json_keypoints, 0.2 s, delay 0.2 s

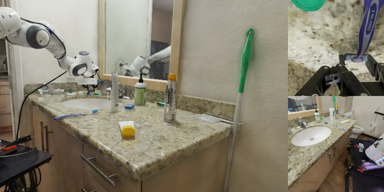R 895 110 19, 53 27 -80, -46 89 -1, 39. Camera -280 -836 224, 91 38 -16, 39 -92 4
{"arm": {"points": [830.6, 77.8, 115.3, 908.3, 84.3, 19.4, 881.0, 136.5, 18.9]}}

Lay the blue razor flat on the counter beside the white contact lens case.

{"arm": {"points": [837.0, 74.4, 111.8, 907.1, 98.9, 17.0, 897.7, 117.0, 17.0]}}
